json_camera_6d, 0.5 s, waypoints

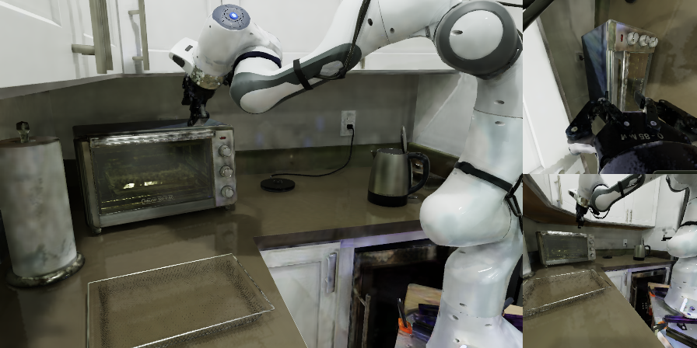R -192 -161 993, -39 40 83, 28 91 -31, 57. Camera 457, 0 -96 -27
{"arm": {"position": [-0.192, -0.161, 0.993], "rotation": [0.876, -0.110, 0.469, 0.280, 0.908, -0.311], "gripper": 0.057}}

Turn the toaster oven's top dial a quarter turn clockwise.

{"arm": {"position": [-0.180, -0.148, 1.009], "rotation": [0.885, -0.124, 0.449, 0.298, 0.891, -0.342], "gripper": 0.057}}
